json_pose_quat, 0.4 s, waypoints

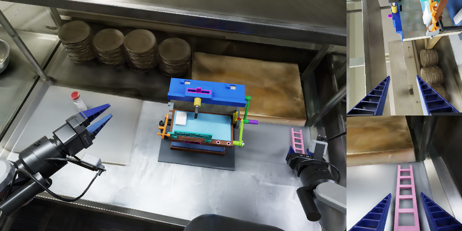R 525 -342 20, 86 -1 -50, 0 -100 1, 59. L 402 295 285, 81 -58 -8, -1 12 -99, 53. Camera 95 54 851, 50 10 -86, 19 -98 0
{"right": {"position": [0.525, -0.342, 0.020], "rotation": [0.005, 0.867, 0.003, 0.497], "gripper": 0.059}, "left": {"position": [0.402, 0.295, 0.285], "rotation": [0.338, -0.305, 0.669, -0.588], "gripper": 0.053}}

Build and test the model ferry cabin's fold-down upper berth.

{"right": {"position": [0.528, -0.342, 0.013], "rotation": [0.004, 0.867, 0.003, 0.498], "gripper": 0.060}, "left": {"position": [0.402, 0.295, 0.284], "rotation": [0.338, -0.305, 0.668, -0.588], "gripper": 0.054}}
